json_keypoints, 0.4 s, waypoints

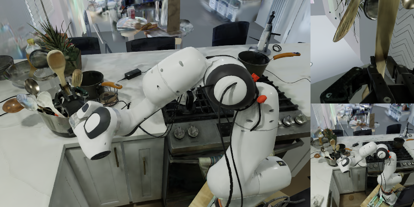R 717 180 286, 94 -24 25, 25 97 2, 22. Camera 6 438 756, 50 -58 -65, -75 -66 0
{"arm": {"points": [604.8, 209.1, 256.4, 712.1, 159.6, 285.9, 722.4, 199.9, 286.7]}}

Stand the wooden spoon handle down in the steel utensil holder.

{"arm": {"points": [604.9, 213.0, 195.2, 715.4, 174.6, 223.7, 720.3, 194.0, 223.5]}}
